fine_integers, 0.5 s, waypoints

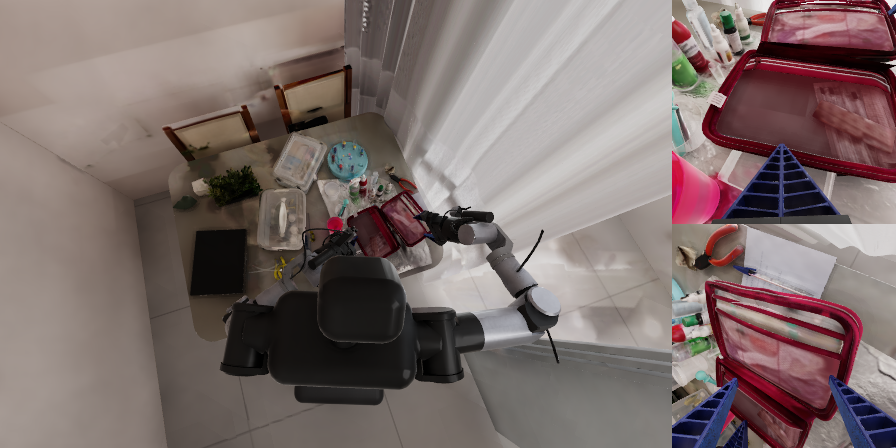R 392 -314 102, 39 37 -84, -62 -58 -54, 87. L 351 -60 54, 57 -61 -55, -73 -69 1, 0. Camera 34 20 1237, 30 0 -95, 3 -100 0
39199,-31370,10240,-23911,10372,-3031,8749,35062,-6002,5378,22712,-9735,12215,0

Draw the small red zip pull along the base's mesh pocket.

40127,-26129,11895,-25246,13443,-1876,6023,35067,-5988,5375,22704,-9772,12215,37
